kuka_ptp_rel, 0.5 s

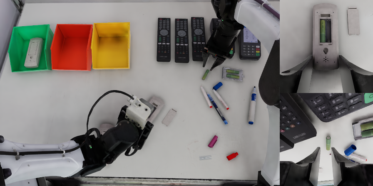R joints 10 134 114 -71 -2 40, 416 -202 42, 0 3 -100, -49 -87 -2, 22. L joints -63 88 23 27 -23 -16, 202 34 19, 68 -47 -57, -57 -82 -1, 49. Camera 1 3 703, 42 4 -91, 2 -100 -4

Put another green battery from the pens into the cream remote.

R: PTP_REL {A1 -0.41, A2 1.84, A3 -0.57, A4 1.41, A5 0.10, A6 -0.94}
R: GRIP(16.8)
L: GRIP(30.3)
